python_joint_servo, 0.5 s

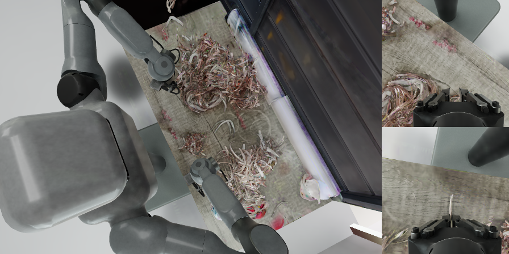R joints 36 56 -115 124 -30 2 -47, 245 -138 11, 0 0 -100, -23 97 0, 5. L joints 129 19 -71 -135 13 12 65, 251 259 134, 0 0 -100, -64 77 0, 20. Camera 211 -112 1220, 6 15 -99, 92 -39 0
right.servo_j([0.621, 0.975, -2.011, 2.165, -0.528, 0.031, -0.822])
right.gripper.move(0.005)
left.servo_j([2.247, 0.329, -1.234, -2.350, 0.230, 0.218, 1.142])
left.gripper.move(0.020)

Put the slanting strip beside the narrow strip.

right.servo_j([0.680, 0.955, -2.003, 2.206, -0.495, 0.054, -0.840])
right.gripper.move(0.000)
